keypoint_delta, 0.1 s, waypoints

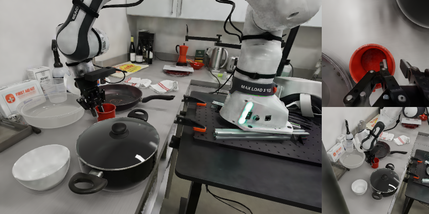R -240 358 603, 28 95 -12, -39 0 -92, 33. Camera 434, 3 46 89, 100 -7 0

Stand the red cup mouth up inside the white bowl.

R503500499482502472508502532
